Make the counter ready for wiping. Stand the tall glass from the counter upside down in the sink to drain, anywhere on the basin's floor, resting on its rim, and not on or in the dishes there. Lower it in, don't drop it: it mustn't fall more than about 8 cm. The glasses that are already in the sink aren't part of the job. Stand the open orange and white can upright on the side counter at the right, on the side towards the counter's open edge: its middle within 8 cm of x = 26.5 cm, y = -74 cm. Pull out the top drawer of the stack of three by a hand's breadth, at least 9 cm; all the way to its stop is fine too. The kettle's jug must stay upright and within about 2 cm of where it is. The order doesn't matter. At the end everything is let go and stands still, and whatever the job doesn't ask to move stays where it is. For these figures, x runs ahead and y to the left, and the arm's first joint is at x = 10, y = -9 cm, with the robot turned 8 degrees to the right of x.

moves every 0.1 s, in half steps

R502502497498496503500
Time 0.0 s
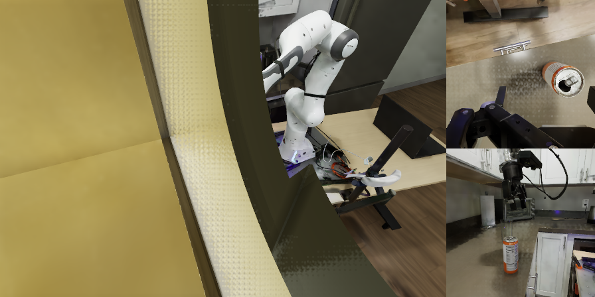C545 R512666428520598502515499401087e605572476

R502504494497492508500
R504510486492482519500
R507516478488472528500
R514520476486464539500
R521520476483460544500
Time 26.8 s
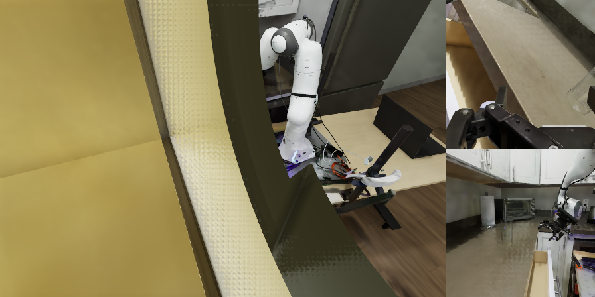C545 R514702478462523411416450523088e574579498

R371458488444552453500
R364468477444550453500
R364478470446546455500
R365484465448544456500
R391488473458536465500
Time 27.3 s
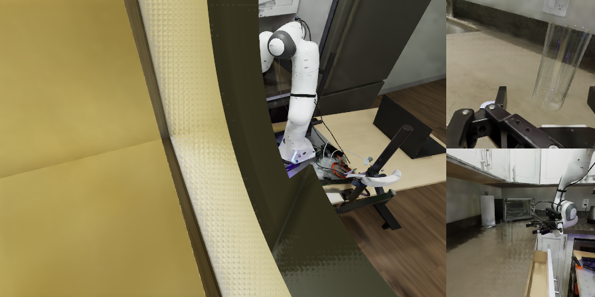C545 R491698474439510421421485559088e569581497

R415494480468528472500
R446498491482518481500
R467498499489510488500
R477498502493506493500
R482498502494504494500
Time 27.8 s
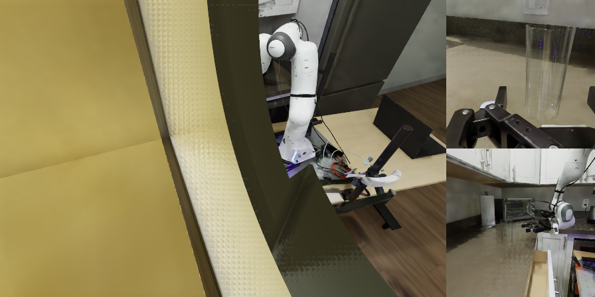C545 R485698472434509425425497566088e567581496

R483498501496504495500
R483498501496504495500
R484498499
R489498498
R495500497
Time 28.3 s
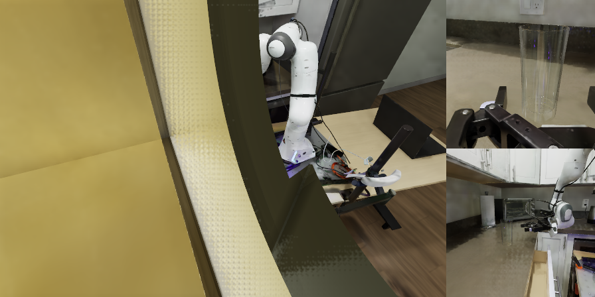C545 R483697472433509426426500567088e567581496

hold
hold
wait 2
R494502491
R486504486
R467510466
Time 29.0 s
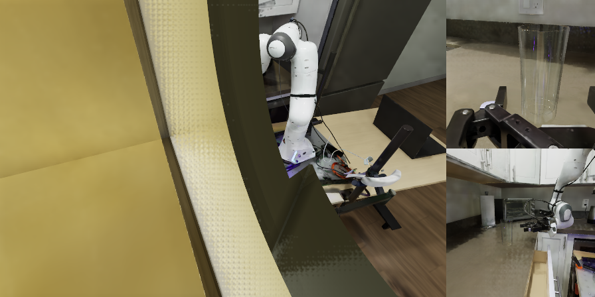C545 R482698471433509427426501568088e566582495

R449516450
R437522436
R428526431
R434524437
R440524446
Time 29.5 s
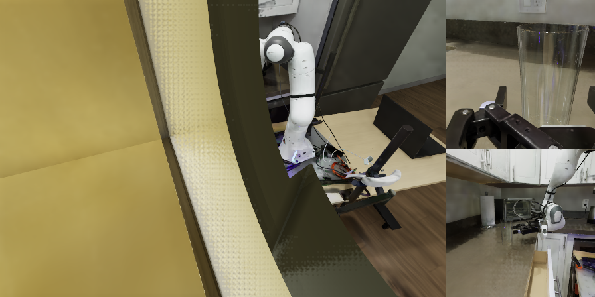C545 R471700459433509426426501567088e560584492

R452518461
R461514472
R472510481
R481508489
R488506497
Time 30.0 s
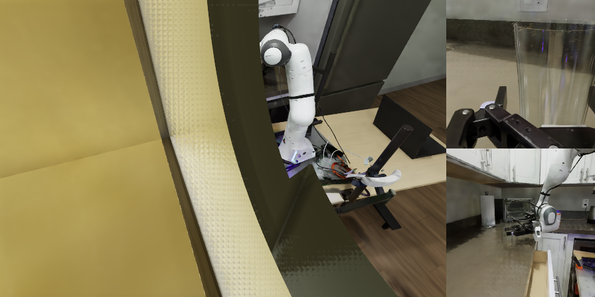C545 R465702453433509426426502567088e556586490

R493504500
R496504502503500502460
R496502502503500502460
R496502502503500502460
R497502501501500503460
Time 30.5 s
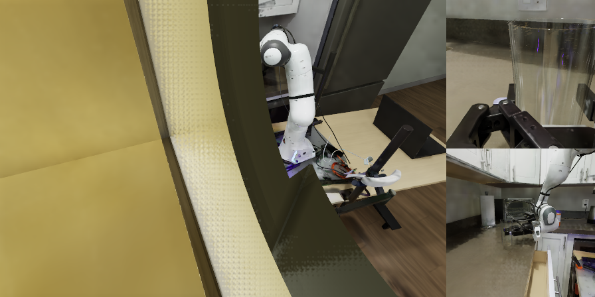C545 R464702453433509426426501567068e556587490

R498502499501500503460
R498502499501500503460
R497502498501500503460
hold
R498494499
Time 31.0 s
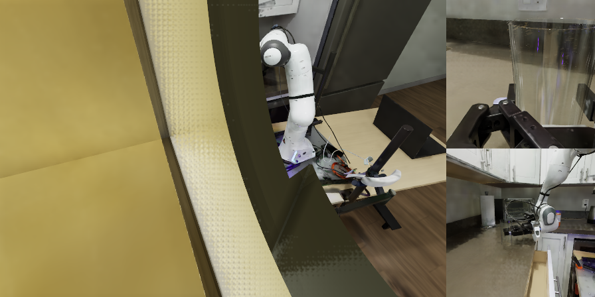C545 R464702453433509426426501567068e556587490

R500486500
R502468501
R503448502
R503440502
R505434503
R509440501
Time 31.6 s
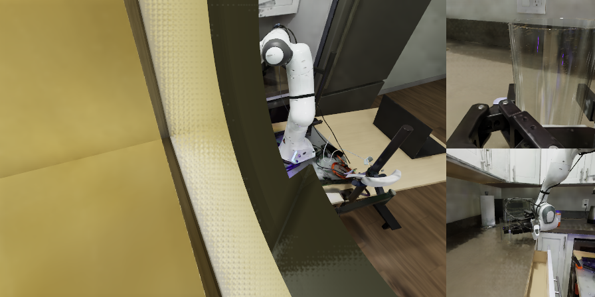C545 R462700454433509426426499567068e557586490

R513452499
R516462498
R517468497
R517470497
R514470497
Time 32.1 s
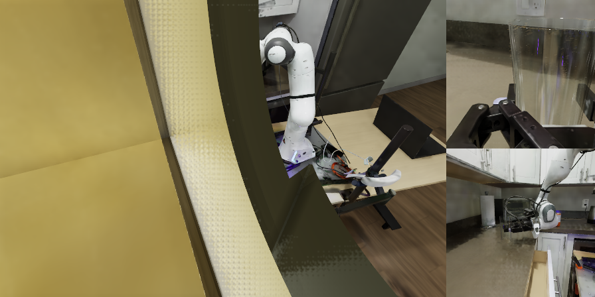C545 R463697454433509427426499568068e559584489

R514470497
R511474498
R507482500
R504492501
hold
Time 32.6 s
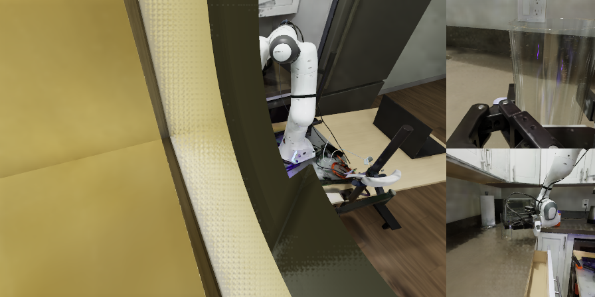C545 R464693454433508427426500568068e563582488

R500506500
R497508501
R497508501
R496508502
R496506502
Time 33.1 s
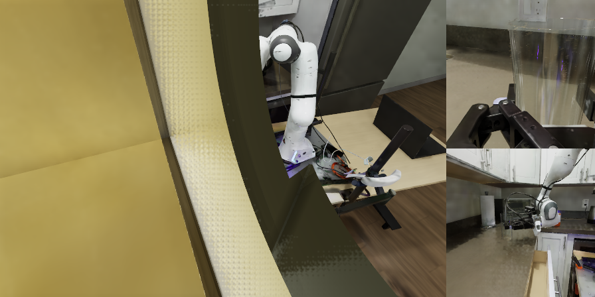C545 R465693453433509426426500567068e564582488

R496506502
R496506502
R493506503
R494504501
R494502501
R494500501
hold
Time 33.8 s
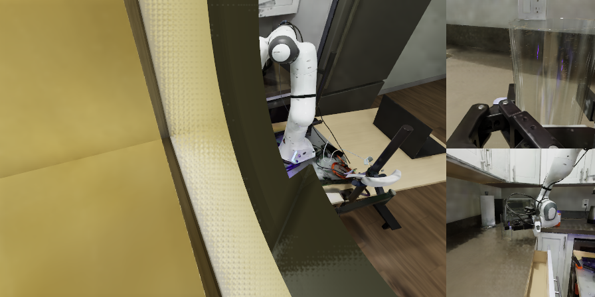C545 R464694454433509426426501567068e563582488

hold
hold
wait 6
R503486509509500511490
R504474519519500522490
R505468539536498543490
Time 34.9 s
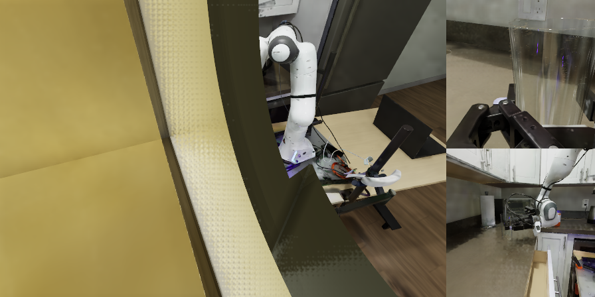C545 R464694455433509426426493567068e563582488

R507464555550498562490
R509464566559496573490
R510466572563496578490
R510468572564496581490
R508468570566496582490
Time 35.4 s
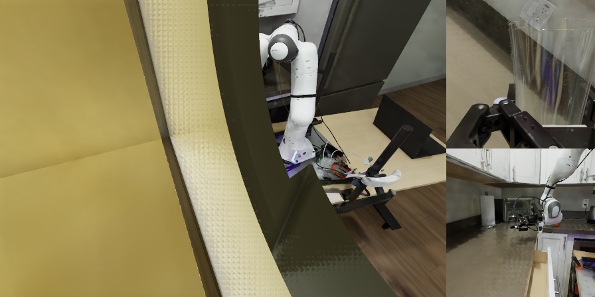C545 R465690467432507427439439552068e565582491

R508470568566496582490
R506472567566496582490
R506476567566496582490
R503480567566496582490
R502488569566496582490
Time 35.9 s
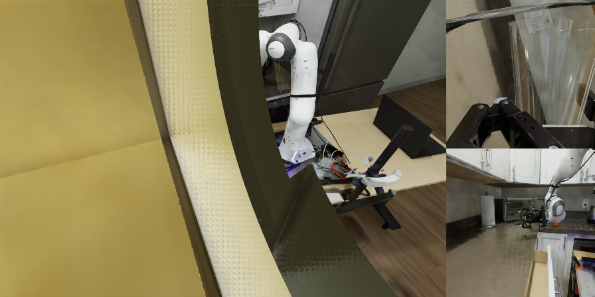C545 R466686479431503427474405520068e566582494

R501494570567498583490
R501500570567498583490
R501504570566500585490
R500508569566500585490
R500512569566502585490
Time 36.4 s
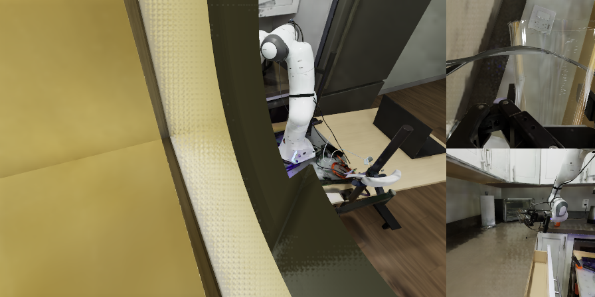C545 R468686492431500428523405478068e563584500

R500514569567502583490
R498514571567502583490
R498512571566502585490
R498510571566502585490
R500514569564502584490
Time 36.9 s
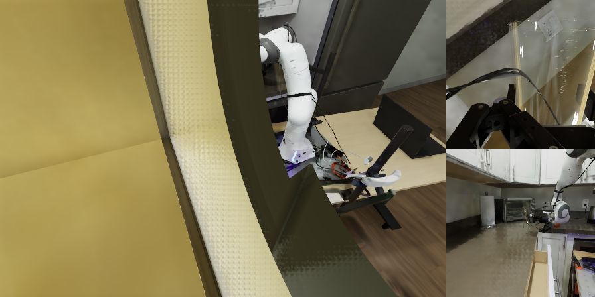C545 R469688506431496428564450442068e558590507

R501516568564502581490
R498524557554502570490
R497532548545502559490
R496544531530500542490
R496552517519498529490
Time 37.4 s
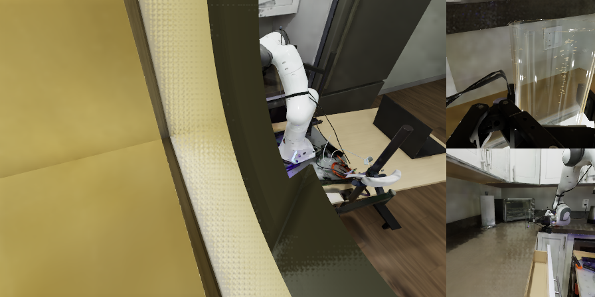C545 R469694515431494428573493432068e553597514

R496550507509498518490
R495546504504498512490
R493536503502498511490
R493528503501500510490
R492524502501500510490
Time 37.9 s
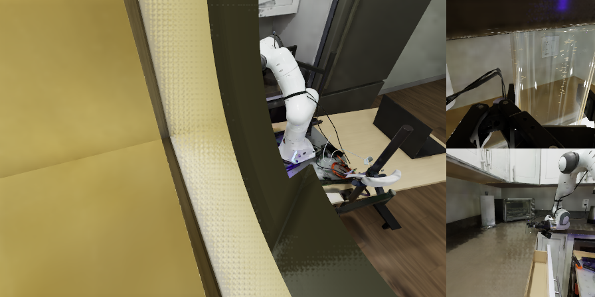C545 R470704516432494427574497432068e548604517

R492520502501500510490
R492516502501502510490
R493518503500502507490
R494518501
R494518501
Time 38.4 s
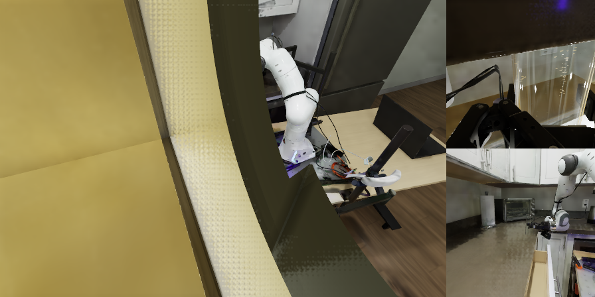C545 R470704516433491426574498433068e547606518

R494518501502502504520
R494518501502502504520
R494518501502502504520
R496516502502502504512
R495510504
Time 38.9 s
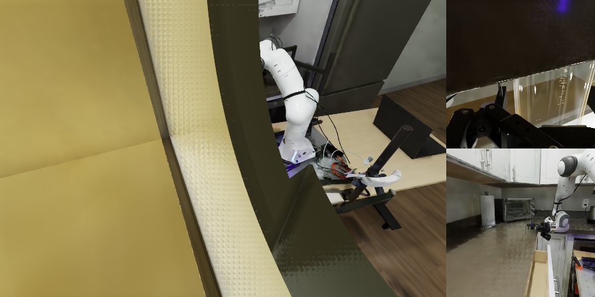C545 R470706516433491426574499433088e547608519

R497504505
R497492505505502496500
R498482506507502493500
R502464508517502485500
R507448512525502476500
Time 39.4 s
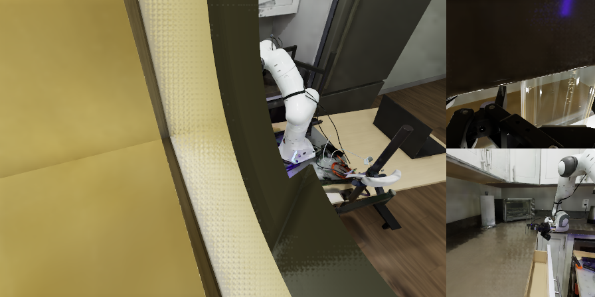C545 R468707518432494426574501432088e548606518

R513434509533500464500
R519424503538500458500
R521426497543502454500
R524434492545504451500
R525452488549506448500
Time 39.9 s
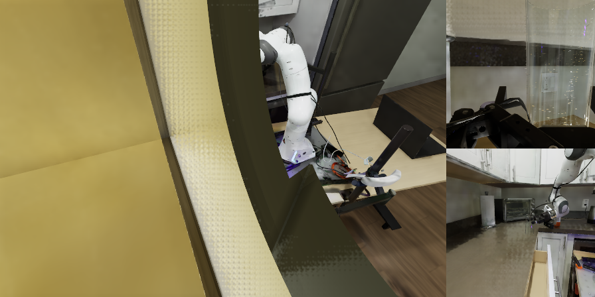C545 R468698522436529429575502434088e558590506

R526464486550506447500
R528474487553506446500
R528480487553506446500
R527482492553508446500
R526484493553508449500
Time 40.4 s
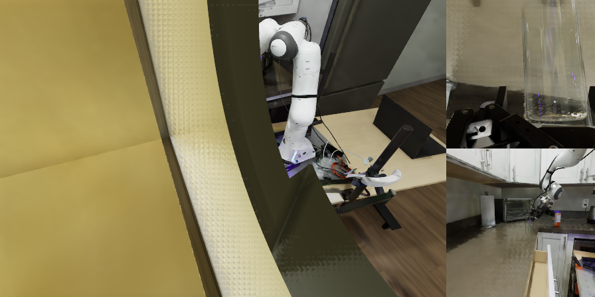C545 R469696523453570446576501435088e571579493

R523486494551508452500
R522488496550508454500
R521490494539508463500
R517490497529510474500
R514492497516510487500
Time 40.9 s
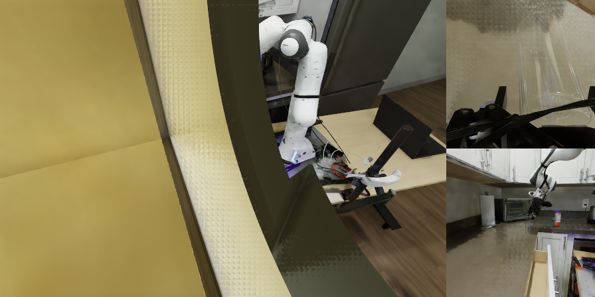C545 R470695522474591469576499435088e576577488

R513492502509510494500
R512492501504508498500
R513492499504508498500
R511492498503508499500
R511492498503508499500
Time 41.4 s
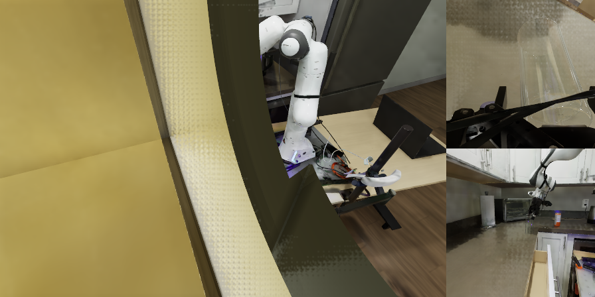C545 R471695523475593471575500434088e576577488

R512492493
R512494493
R509496494
R507500497
hold
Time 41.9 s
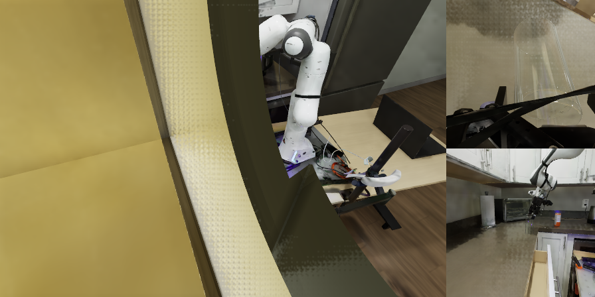C545 R472694522474593473573500432088e579576487

hold
R498502503
R496502502
R496502502
R496502502
R496502502
R496502502
R496502502
R496502502
R496502502500498500460
R496502502500498500460
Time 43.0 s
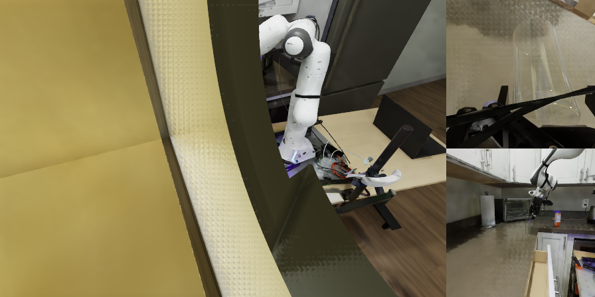C545 R473694522474593473573500432079e579576487

R496502502500498500460
R496504502500498500460
R497504501500498500460
R497506501500498500460
R498506499500498500460
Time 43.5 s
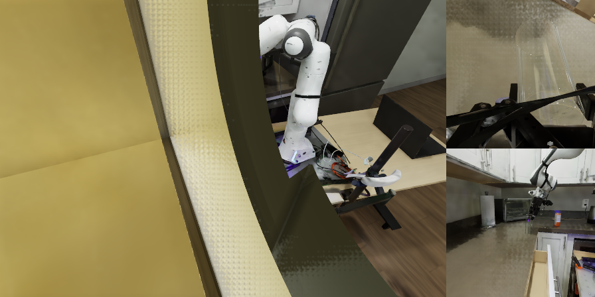C545 R472694522474593473573500432065e579576487

R498506499
R498498499
R497488501
R496464499
R493442500
R494432498
R496430495
R503440492494504498490
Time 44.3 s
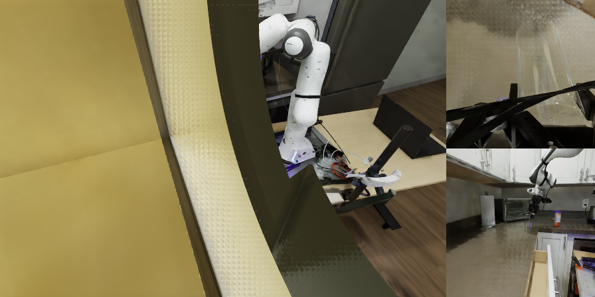C545 R470689523475593474575502434065e579576487

R509452489494504498490
R512462489494504498490
R512466489496504499490
R512468489496504499490
R511468491496504499490
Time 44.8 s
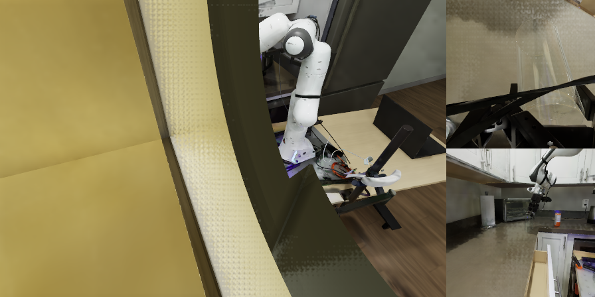C545 R470687523475593474575501433065e580575487

R509470489494504501490
R509476494
R507488497
R506498499
R504508501
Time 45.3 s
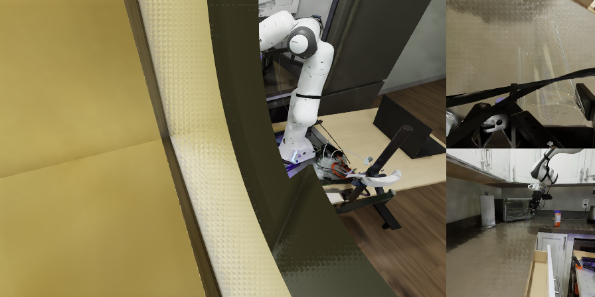C545 R470683522474592472574500432065e583575487

R503510499
R501510498
R497506501
R496502502
R494502501
R494502501
R494502501
R493502503
R496500492
R498500482
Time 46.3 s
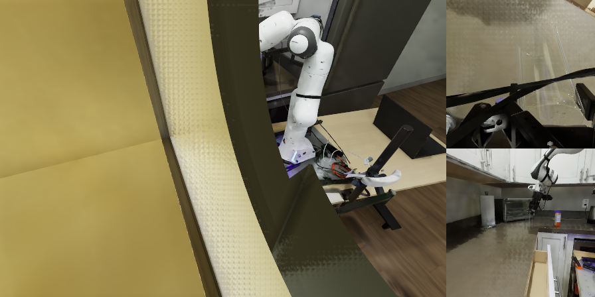C545 R471684521475593472574499432065e584574487

R502500453502496501490
R508498426
R519496385500494500490
R527490355502492501490
R534488330502490501490
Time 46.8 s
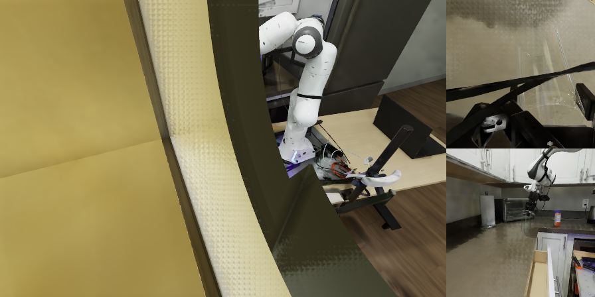C545 R471685508477593471576499436065e586574485

R539486322502488501490
R543486320501488503490
R543486324501490503490
R541488326501490503490
R540488327501490503490
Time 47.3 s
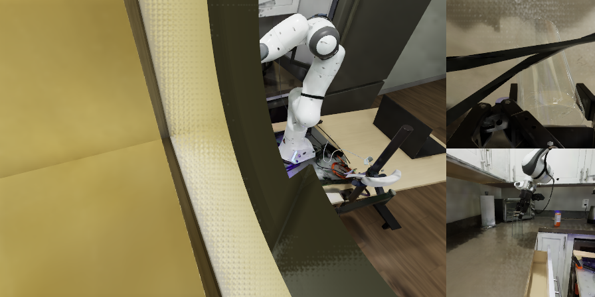C545 R477683470480593469583499444065e596572480

R539488326501490503490
R536490327501492503490
R534490326499492502490
R531490326499492502490
R531492326496490502490
